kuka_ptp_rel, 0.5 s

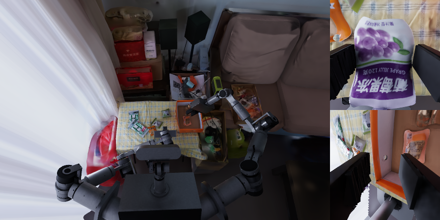R joints -5 34 50 -69 99 77 25, 522 -221 142, 0 58 -81, 0 -81 -58, 36. L joints -1 115 -49 -53 -4 98 -71, 392 -41 58, 31 -4 -95, -1 -100 3, 68. Camera -88 -15 1307, 48 -2 -88, -4 -100 0

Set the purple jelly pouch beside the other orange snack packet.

R: GRIP(34.1)
L: PTP_REL {A1 0.62, A2 -2.07, A3 4.06, A4 0.09, A5 -3.43, A6 -1.89, A7 -2.44}
L: GRIP(58.2)
